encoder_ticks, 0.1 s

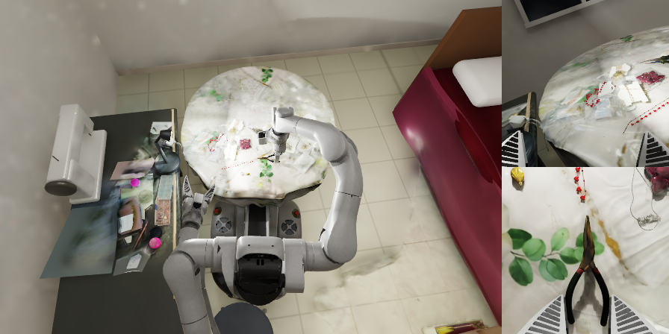R joints 30 -12 -133 -78 60 -39 54, 552 -84 37, 0 0 -100, 100 3 0, 45. L joints 155 -18 -4 -168 28 18 -27, 364 263 122, 94 1 -35, -11 -94 -31, 119. Camera -163 20 1300, 46 1 -89, 3 -100 0
2390,1907,530,1162,2731,1604,2659,45,3807,1848,2001,141,2362,2253,1745,119

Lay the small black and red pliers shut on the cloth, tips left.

2379,1913,538,1172,2752,1572,2643,39,3807,1848,2001,141,2362,2253,1745,119
